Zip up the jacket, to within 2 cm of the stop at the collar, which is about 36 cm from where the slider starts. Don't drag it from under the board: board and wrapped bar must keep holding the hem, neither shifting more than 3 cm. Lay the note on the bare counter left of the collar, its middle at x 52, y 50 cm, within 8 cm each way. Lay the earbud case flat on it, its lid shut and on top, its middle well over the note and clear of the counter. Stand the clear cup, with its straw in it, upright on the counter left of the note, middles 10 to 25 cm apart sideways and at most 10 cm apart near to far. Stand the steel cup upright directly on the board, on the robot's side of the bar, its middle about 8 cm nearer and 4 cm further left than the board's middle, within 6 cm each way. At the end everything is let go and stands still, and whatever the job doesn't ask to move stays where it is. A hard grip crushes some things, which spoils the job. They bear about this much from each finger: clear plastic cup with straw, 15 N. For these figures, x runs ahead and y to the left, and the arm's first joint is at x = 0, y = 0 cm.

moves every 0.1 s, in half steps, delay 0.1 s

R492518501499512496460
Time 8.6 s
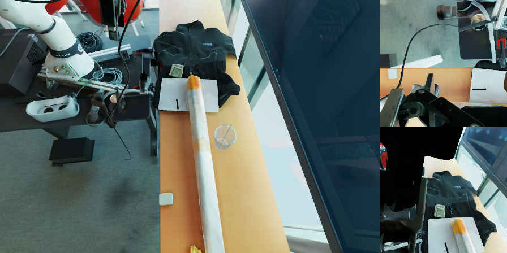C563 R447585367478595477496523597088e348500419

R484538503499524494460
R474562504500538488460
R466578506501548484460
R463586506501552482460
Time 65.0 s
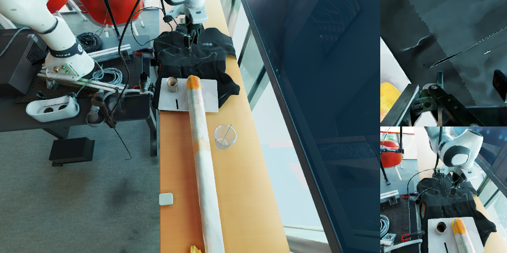C563 R503659444497600500546501589067e415519423

R511480409501454494500
R511480409501456494500
R511480407501458494500
R509482407501462494500
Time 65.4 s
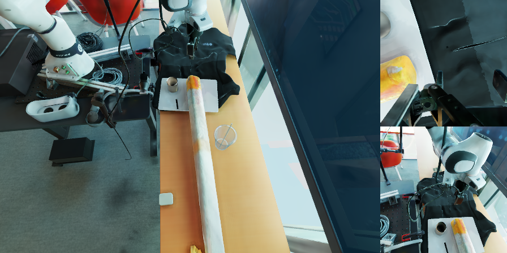C563 R504658430497600500525501597067e414518417

R509482407501466494500
R509482407501468494500
R511482409501470494500
R511482409499474494500
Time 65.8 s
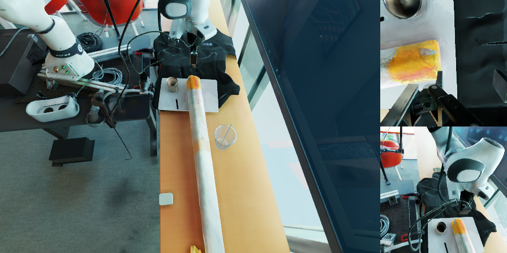C563 R505657415497600500508500600067e413518412

R515484408499478494500
R517484410499480496500
R521484407499484496500
R522486403499488496500
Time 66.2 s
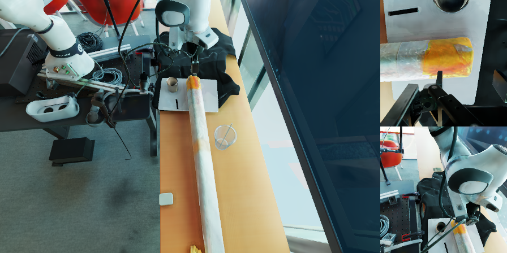C563 R505656401498600500497500600067e412517407

R522490403499490496500
R524494401502494498500
R526498400
R528500402
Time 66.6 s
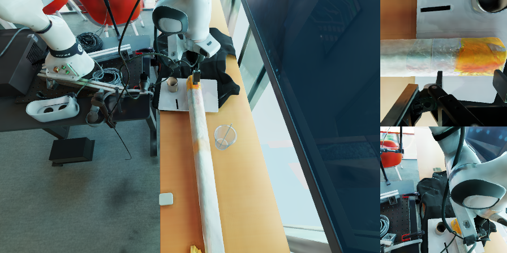C563 R505654387499600500493500600067e411518402

R528504402
R530504404
R530504404
R530504404
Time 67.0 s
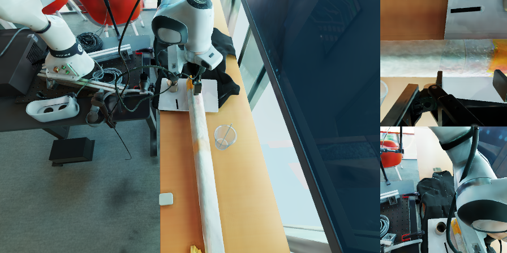C563 R505654372499600499492500600067e412520397

R530504402
R530504402
R530504400
R532506399
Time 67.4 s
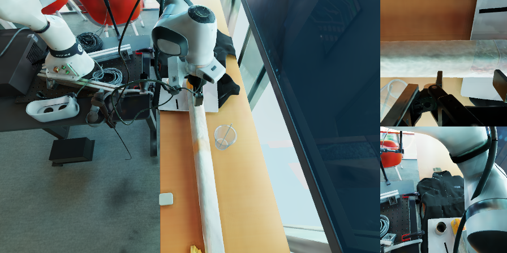C563 R506654358499600500492500600067e413523392

R532506399
R532506399
R529508398
R530508400
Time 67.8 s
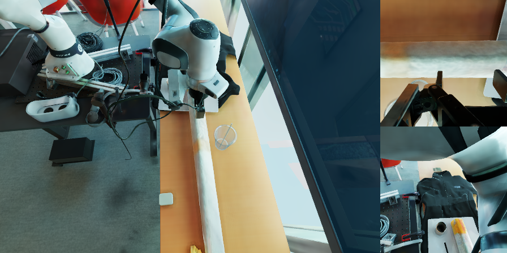C563 R507654343498600500492500600067e414527387

R524508399
R519510397
R515510398
R509512397
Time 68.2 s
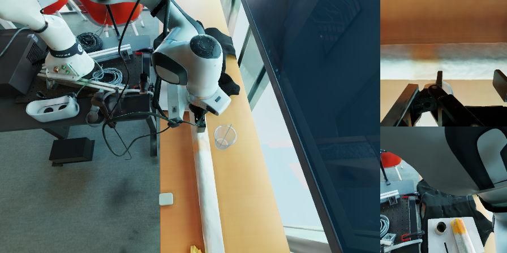C563 R507654329498600500492500600067e415532381

R503514398
R500514401
R494514404
R488516405
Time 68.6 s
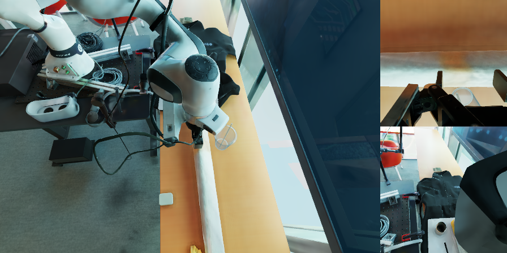C563 R504655315498600500493500600067e415537376

R484516407
R479516408
R473518411
R471518414
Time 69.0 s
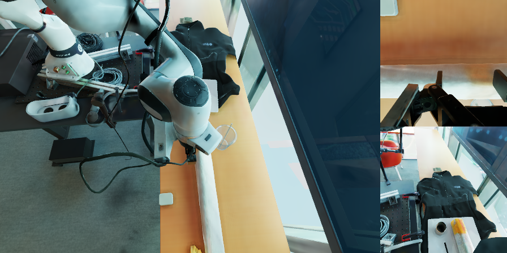C563 R498657302498600500493499600067e413541370

R469518414
R467518414
R468518416
R465518415
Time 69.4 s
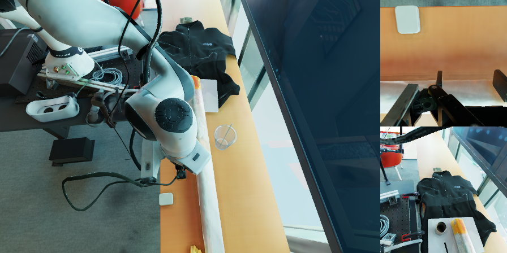C563 R490658290498600501493499600067e411544366

R465518415
R465518415
R468528416
R470538420
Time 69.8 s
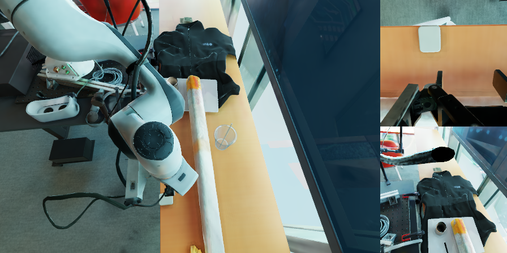C563 R481660278498600501493499600067e408548361

R478542427
R488538443
R501542457
R509542470
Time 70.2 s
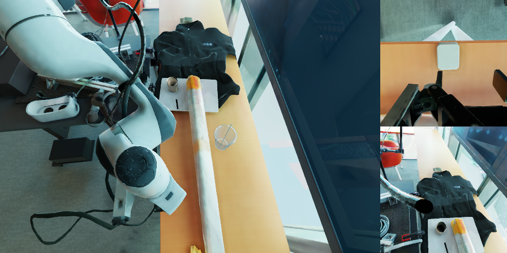C563 R474665269498600501493499600067e406554357

R514540477
R513536480
R513532480
R513526480
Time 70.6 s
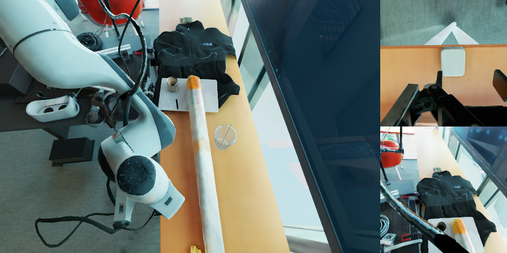C563 R474670268498600502493498600067e406558355

R513524482
R513524484
R514524486
R514522486
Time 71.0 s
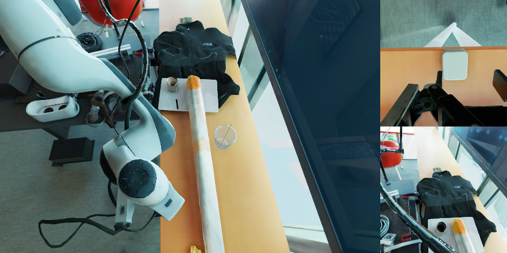C563 R473673267498600502493498600067e407561354

R516516485495498497500
R515512483495498495500
R515508483495498495500
R517506483495498495500
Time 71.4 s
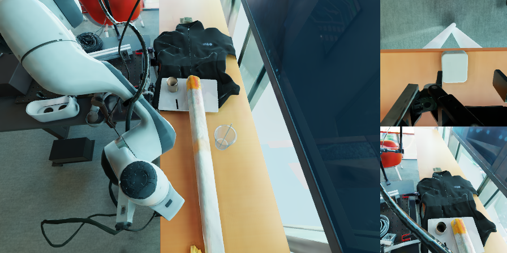C563 R473675267498600503493497600067e407562354

R517506483495498495500
R517506483495498495500
R514508486
R511508490
R508506497
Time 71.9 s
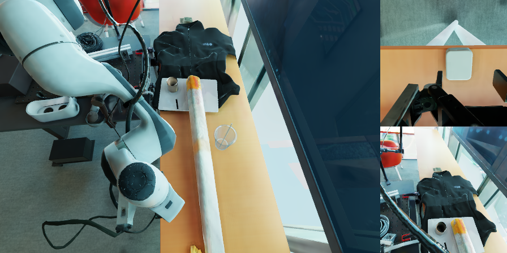C563 R474675266500600501492499600067e407563354

R506502499
hold
hold
R498496500
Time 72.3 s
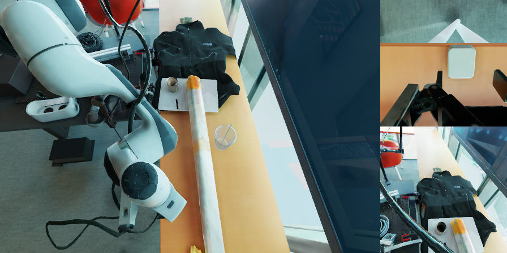C563 R476676265500600500491500600067e408565354

R496498501
R496498503
R496500503
R497498505
R497498505
R497500505
R497500505
R497500505
R497500505
R497500505
R497500505
R496498503
R498498502
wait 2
R498516500
R498534498
R497548496
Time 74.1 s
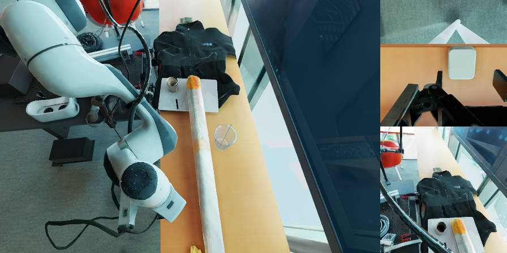C563 R475677265500600500492500600067e408565354

R499554494
R504550489
R510544484
R515536479
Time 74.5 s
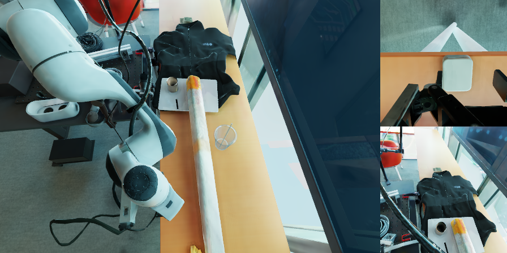C563 R473683267498600503492497600067e408567353

R516532477495500497500
R516524477495500497500
R517524479495500497500
R515524481495500497500
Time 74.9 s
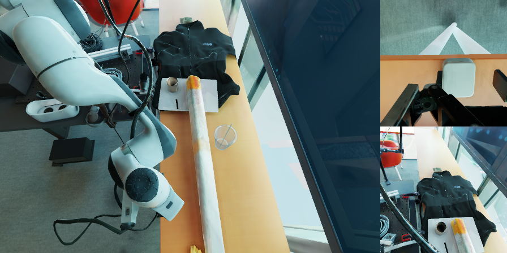C563 R473686267498600503492497600067e408570353

R515526481
R515526481495500497500
R515522481495500497500
R515516481495500497500
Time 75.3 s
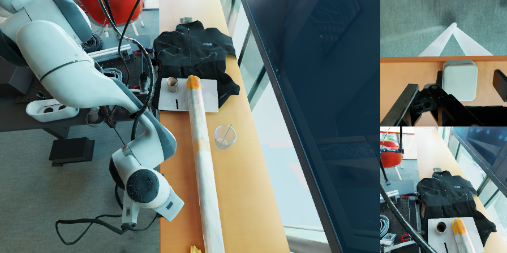C563 R473688267498600503492497600067e408572353

R515512481493500497500
R515510483493500497500
R515508483495500497500
R512504488
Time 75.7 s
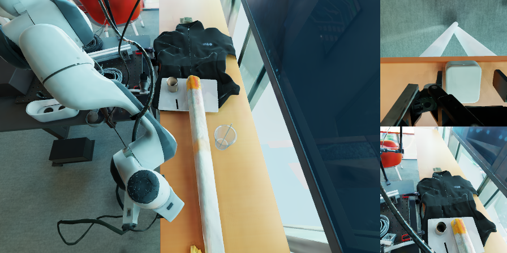C563 R473690266499600502492498600067e408574353

R511500490
R507498495
R504496499
hold
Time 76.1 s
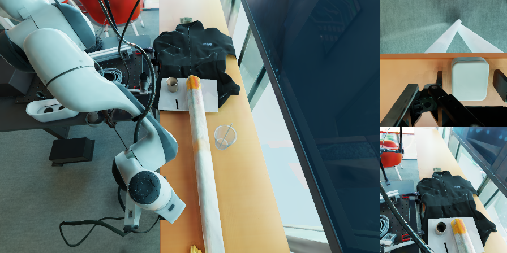C563 R475690264500600501492499600067e408577353

R496498503
R494500503
R494500503
R494500503
R494500503
R494500503
R494500503
R494500503
R494500503
R497500505
R497498505
R499498504
R498498502
R498496502
R498496502
R498496502500500500460
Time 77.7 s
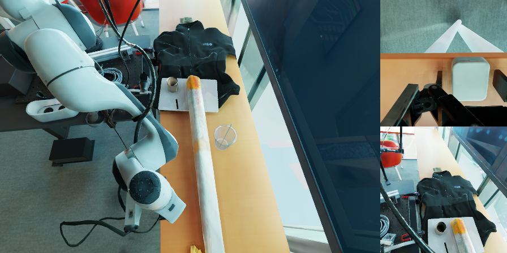C563 R475690264500600500492500600067e408577353

R498496502500500500460
R498496502500500500460
R500496500500500500460
R500496500500500500460
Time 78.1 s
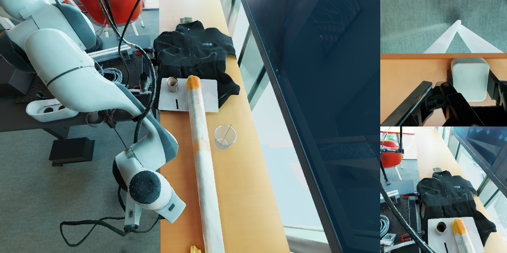C563 R475690265500600501492499600044e408577353

R500498500500500500460
R500498500500500500460
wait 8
R500480500
R500458500
R500416502
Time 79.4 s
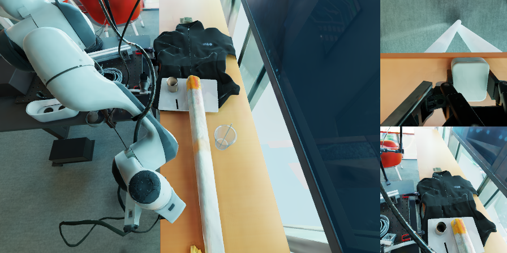C563 R475689264500600500492499600044e408575353

R501382504
R511366527502496502490
R522364547502492502490
R537400573502486502490
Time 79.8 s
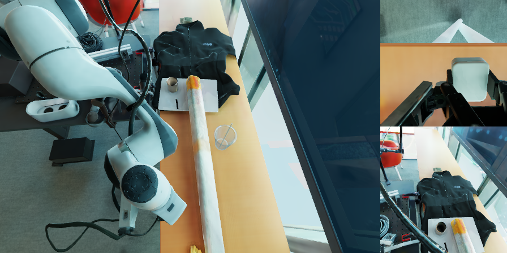C563 R476674264500600500492501600044e408565354

R547436589502482502490
R548468593502480502490
R550486591500478502490
R550490583498476502490
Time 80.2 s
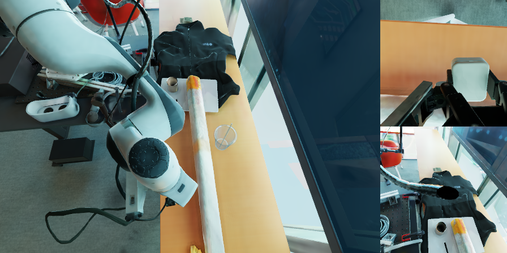C563 R483662275500600502485498599044e409553359

R551490575496476501490
R554488570494476499490
R556486568494474499490
R556484566494474499490
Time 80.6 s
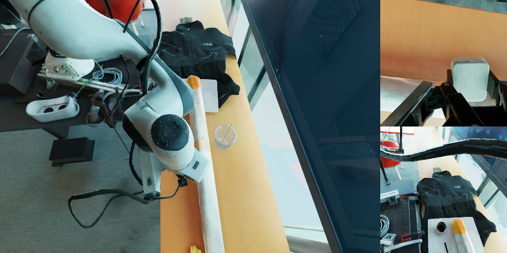C563 R491661288499600504476496597044e412548364

R556484566494474499490
R556484568491476497490
R556486566491476497490
R552486570491476497490
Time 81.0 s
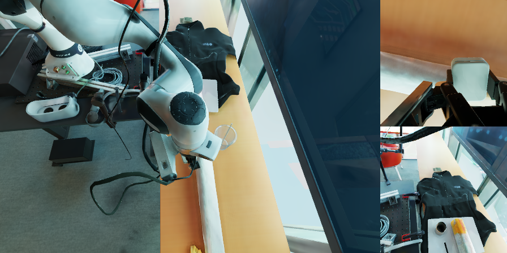C563 R499659300499600504466496594044e414545368

R549486573493476497490
R544486572493476497490
R539488575493478497490
R533488576493478497490
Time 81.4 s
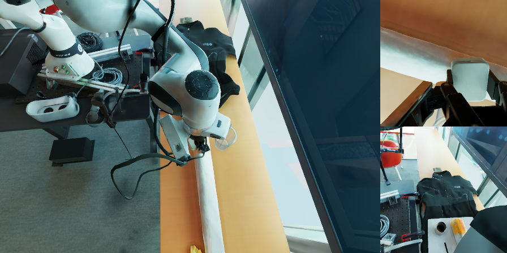C563 R505658313498600504458496591044e415541372

R531490576493478497490
R525490579493480497490
R522490582491480497490
R518490582491482495490
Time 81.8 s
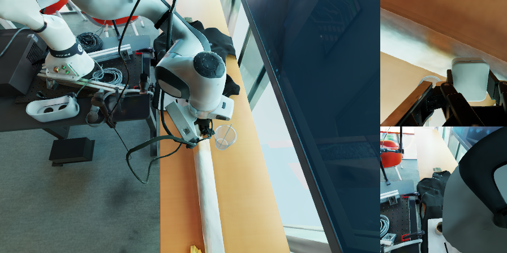C563 R509657327498600504450496587044e416537377

R512490583491484495490
R508490586493486495490
R506490582493488495490
R504490584493488495490
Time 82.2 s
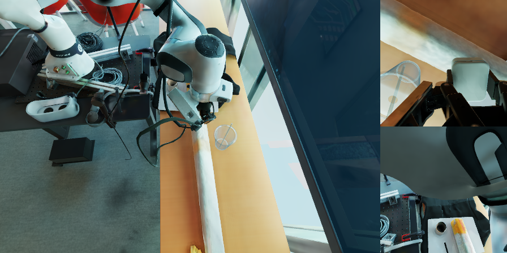C563 R509657341498600504444496583044e415532382

R504490584493488495490
R506490584493490495490
R508490586491490495490
R508490586491490495490
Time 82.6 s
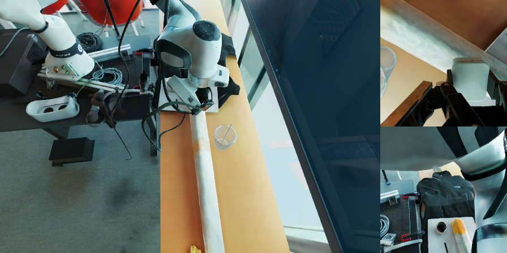C563 R508657355497600504439495579044e414527387

R510490584493488495490
R512488585493488493490
R512488585493488493490
R514488583493490493490
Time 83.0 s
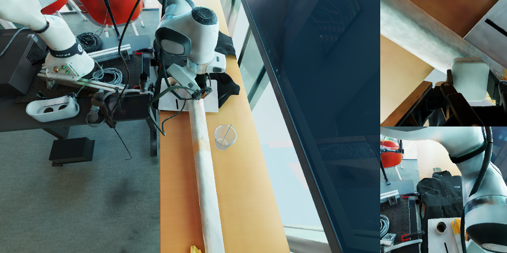C563 R506657370496600503435495576044e413523392

R514488585493490493490
R517488586495490493490
R518488584495488493490
R519488586494488491490
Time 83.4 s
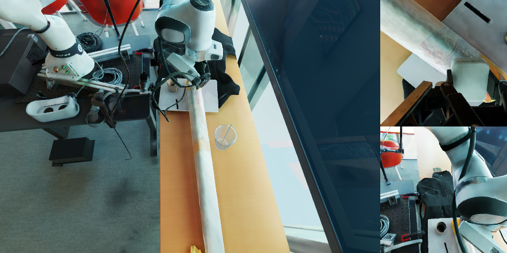C563 R505657384496600503431495573044e413521397

R521490588494488491490
R520490586494488491490
R523490589494488491490
R525490589494486491490
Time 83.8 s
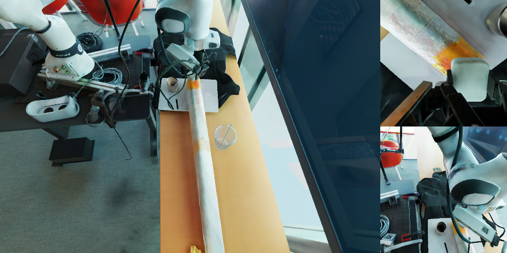C563 R503657398496600502427495568044e412519402

R527492589494486491490
R527492591497486492490
R530494592497486492490
R531494590496484490490
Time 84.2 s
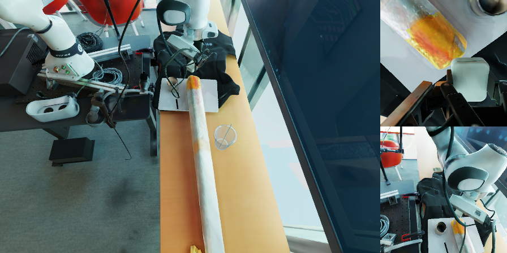C563 R503658412496600502423495563044e413518406

R534496592496484490490
R534498594498484490490
R536500593498484490490
R538502595498482490490
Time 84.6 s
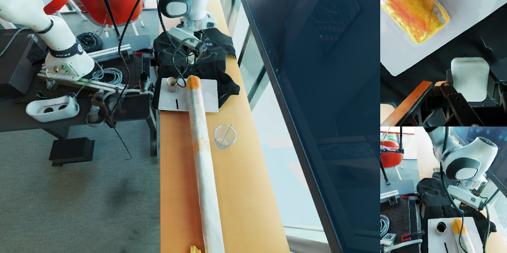C563 R502658425495600501418496557044e414518410

R539506599498482490490
R541510601501482492490
R544512602501482492490
R548514605501482492490
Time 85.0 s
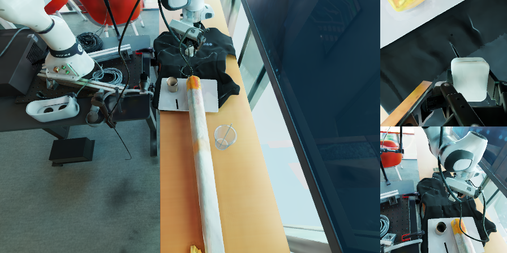C563 R501659439496600500413496549044e415518414

R554514603501482492490
R556514606503482491490
R555516608503482491490
R554516606503484493490
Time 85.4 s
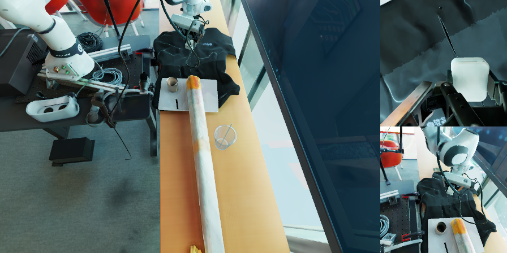C563 R501660453496600499409497541044e417520419

R553516609501484494490
R553514611501484494490
R551514609501482494490
R549514609501482496490
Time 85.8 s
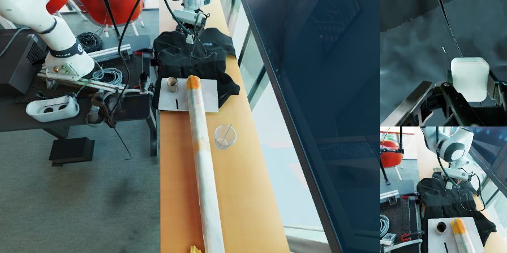C563 R502662467498600500405498533044e420523423

R549514609499482496490
R548514607499484496490
R549516611499484496490
R547518614501484496490
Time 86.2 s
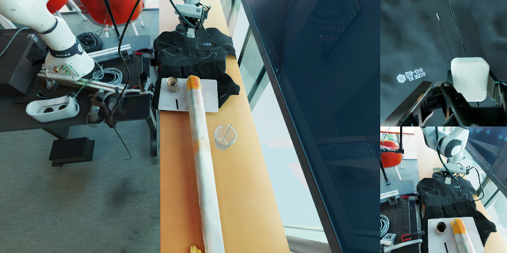C563 R502663481498600500403498523044e423527428

R547518610501484496490
R545518612499484496490
R545518612499484496490
R547518612499484496490
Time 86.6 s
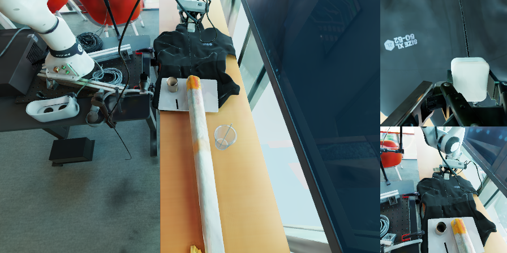C563 R503665495498600500401498515044e426532434

R546518614502484498490
R546520614502484498490
R545520610502482498490
R543522610501482496490
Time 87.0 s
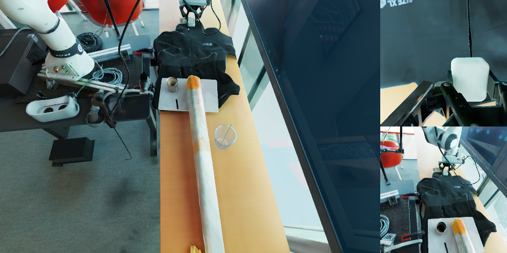C563 R503666509498600500400498507044e428538441

R539524611501482496490
R537524609501484496490
R529526611499486496490
R522526610499488496490
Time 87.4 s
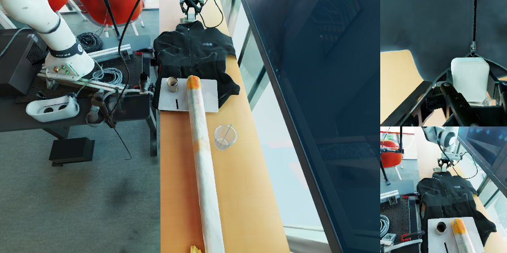C563 R503667524498600500400498499044e430545448

R520528606499490496490
R513530603501494496490
R509532602
R504532597
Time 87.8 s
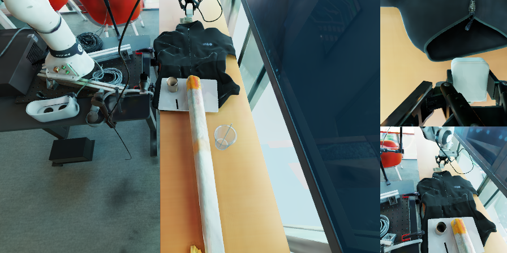C563 R499670538498600500400498494044e429552456

R501540591
R498544585
R509540563499504494490
R515550540497504494490
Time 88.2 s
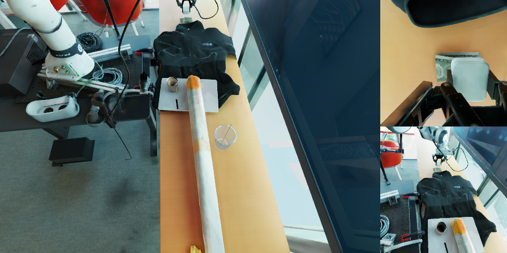C563 R494673550497600501400497492044e428559462

R522554523497504494490
R524556512497504494490
R526548510499504494490
R526544510499504492490
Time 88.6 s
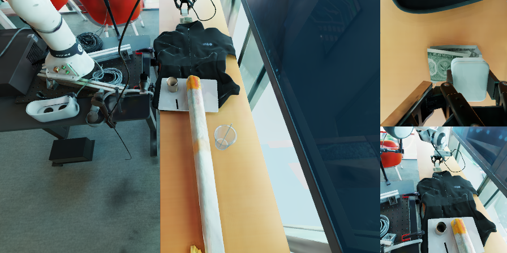C563 R492679553496600500400496492044e427564466

R528538511501504492490
R531536513501504492490
R531536515500504490490
R533534515502504489490
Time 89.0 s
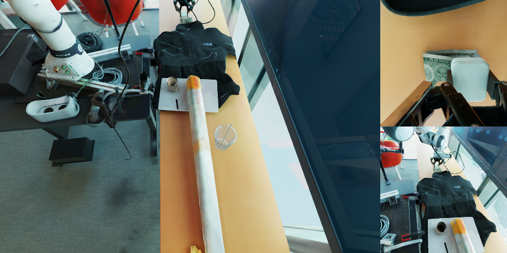C563 R491682553495600499400495492044e428566466

R531536515502504489490
R531536515502504489490
R533530515502504489490
R533524517502504489490
